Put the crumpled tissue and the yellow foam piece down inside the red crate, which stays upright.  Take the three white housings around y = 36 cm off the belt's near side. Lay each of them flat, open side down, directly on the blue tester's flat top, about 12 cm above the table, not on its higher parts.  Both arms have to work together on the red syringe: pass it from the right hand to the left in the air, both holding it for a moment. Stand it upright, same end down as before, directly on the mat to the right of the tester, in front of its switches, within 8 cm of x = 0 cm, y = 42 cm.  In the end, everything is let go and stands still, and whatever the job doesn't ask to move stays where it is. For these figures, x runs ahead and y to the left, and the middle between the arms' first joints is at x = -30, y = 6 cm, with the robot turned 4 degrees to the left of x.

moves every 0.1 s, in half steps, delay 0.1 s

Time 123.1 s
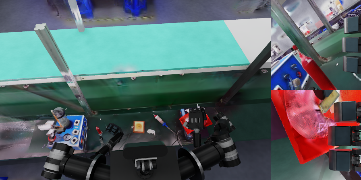C557 R619810381551586509439543433013e655769349 L434822358417501556556500583056e366789302

R516520497e520500479
R514516501
R508510501
R504504500
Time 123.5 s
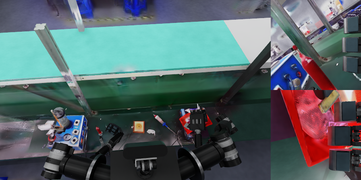C557 R622815380551586506439542433013e658769346 L434822358417501556556500583056e366789302

R500502500500498500510
R500502498500500500510
R500502498500500500508
R498502500500500500506
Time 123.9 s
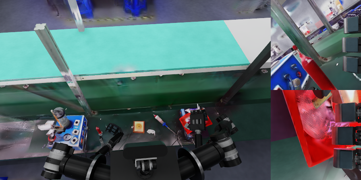C557 R622815380551586506439542432028e658769346 L434822358417501556556500583056e366789302

R496498498
R494494498
R490488497e503506490
R488482495e501508490
